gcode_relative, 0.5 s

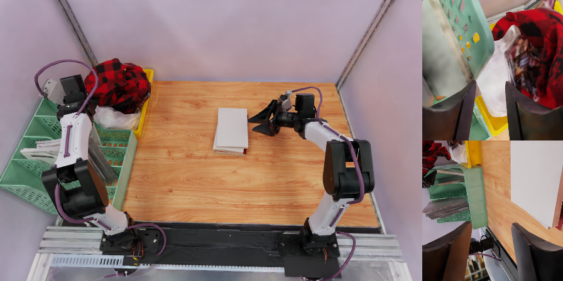R 404 -128 153, 40 84 -38, -8 -38 -92, 49. L 411 490 224, 58 58 -57, 81 -43 40, 31. Camera -168 13 939, 53 2 -85, 3 -100 -1

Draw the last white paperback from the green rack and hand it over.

T1 G91 G1 X0.5 Y-0.7 Z1.0 A-0.2 B-0.1 C-0.1 S49.0
T2 G91 G1 X-14.2 Y6.4 Z-7.4 A8.0 B5.3 C8.0 S31.3
